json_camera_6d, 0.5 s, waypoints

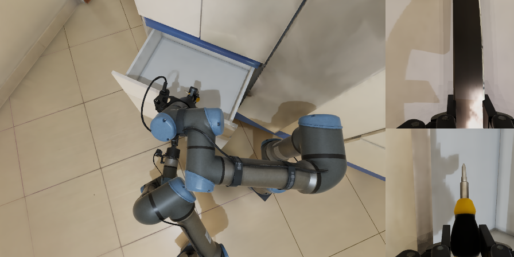R 8 -121 802, 28 -40 87, 30 -83 -47, 27. L -90 3 1129, 13 -96 26, 0 -26 -97, 23. Camera 1269, 0 -26 -97
{"right": {"position": [0.008, -0.121, 0.802], "rotation": [-0.909, -0.400, 0.115, 0.304, -0.827, -0.473], "gripper": 0.027}, "left": {"position": [-0.090, 0.003, 1.129], "rotation": [-0.991, -0.131, 0.034, 0.001, -0.259, -0.966], "gripper": 0.023}}

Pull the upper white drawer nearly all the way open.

{"right": {"position": [0.013, -0.136, 0.799], "rotation": [-0.909, -0.400, 0.113, 0.306, -0.827, -0.471], "gripper": 0.000}, "left": {"position": [-0.090, 0.003, 1.129], "rotation": [-0.990, -0.142, 0.027, 0.012, -0.261, -0.965], "gripper": 0.000}}
